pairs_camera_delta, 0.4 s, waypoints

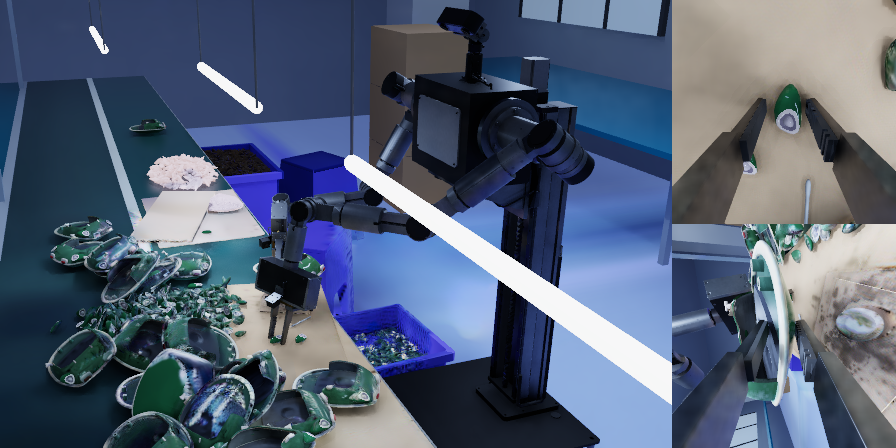R -153 106 1974, 4 58 -81, -3 81 58, 23. L -139 266 1767, -19 96 21, -77 -28 58, 33. Camera 874, 0 -94 -34

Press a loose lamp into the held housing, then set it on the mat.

R: position x=+2 y=+0 z=-3 rotation rx=-0.4 ry=+0.5 rz=+0.0 grip=-23 | L: position x=+0 y=-1 z=+3 rotation rx=+0.2 ry=+0.1 rz=-0.3 grip=-23
